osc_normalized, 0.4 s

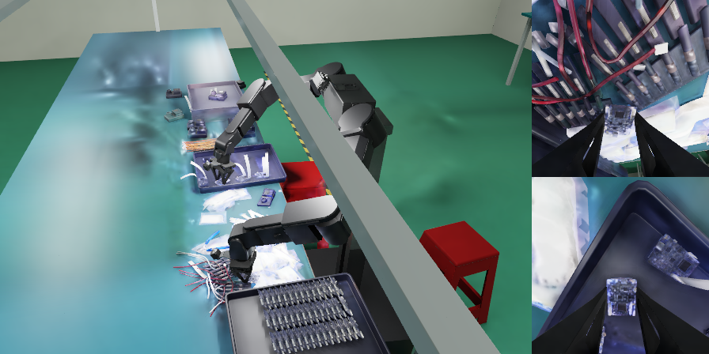R 471 -170 19, 16 15 -98, 68 -74 0, 40. L 398 389 19, -10 2 -99, -30 -95 1, 42. Camera 436 1321 1048, -9 -82 -56, -99 11 0

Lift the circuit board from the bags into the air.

[0.000, 0.000, 0.000, 0.000, 0.000, 0.000, 0.42, -0.030, 0.009, 0.066, 0.003, -0.002, 0.001, 0.39]
